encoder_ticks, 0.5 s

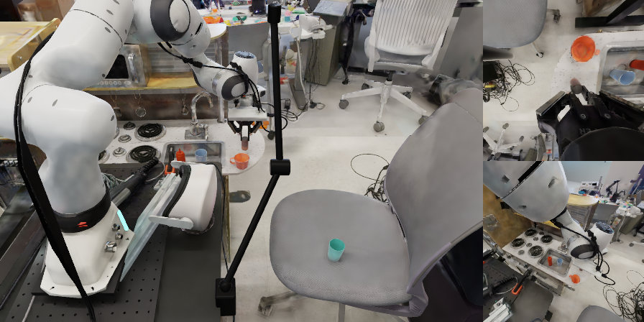R joints -19 62 -14 -87 25 148 -46, 590 -353 71, 3 0 -100, -2 100 0, 25. Camera -522 -345 849, 78 0 -63, 1 -100 0
1837,2749,1889,1063,2327,3732,1524,25

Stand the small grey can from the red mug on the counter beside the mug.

1843,2781,1876,1100,2316,3706,1543,0
